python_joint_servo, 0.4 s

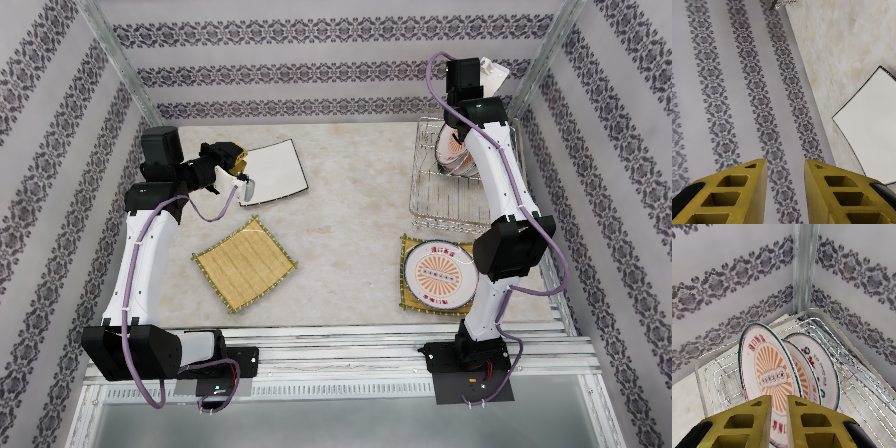R joints 7 110 121 -51 37 30, 506 -334 327, 68 -51 -53, -63 -78 -5, 7. L joints 3 74 77 -35 37 109, 366 207 327, 69 -58 -43, -34 27 -90, 18. Camera -160 5 952, 49 0 -87, -2 -100 -1
right.servo_j([0.120, 1.924, 2.115, -0.897, 0.643, 0.530])
right.gripper.move(0.007)
left.servo_j([0.050, 1.288, 1.341, -0.606, 0.642, 1.906])
left.gripper.move(0.018)

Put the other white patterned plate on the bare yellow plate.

right.servo_j([0.114, 1.832, 1.894, -0.794, 0.597, 0.551])
right.gripper.move(0.023)
left.gripper.move(0.019)
